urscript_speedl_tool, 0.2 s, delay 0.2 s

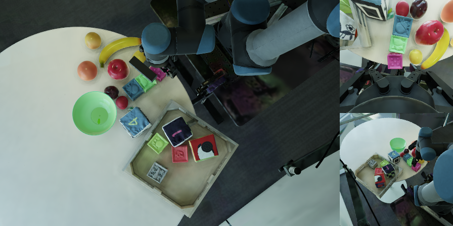R -39 1113 285, -1 100 0, -76 0 65, 85. Camera 1200, 0 99 11, 100 0 0

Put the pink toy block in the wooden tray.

speedl(in_tool([-0.001, 0.001, 0.002, 0.00, 0.00, 0.00]), a=5)
rq_move(0)
